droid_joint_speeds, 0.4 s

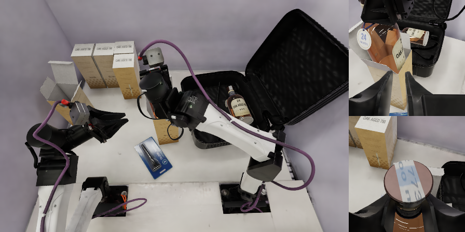R joints 64 102 115 -34 49 11, 311 63 397, 95 23 -23, 25 -96 9, 33. L joints 2 30 46 -4 60 -9, 177 165 377, 52 -85 11, -85 -53 0, 18. Camera -108 10 852, 52 -2 -85, -1 -100 1

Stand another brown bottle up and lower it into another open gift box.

[0.00, 0.00, 0.00, 0.00, 0.00, 0.00, 1.00, 0.00, 0.00, 0.00, 0.00, 0.00, 0.00, 0.81]
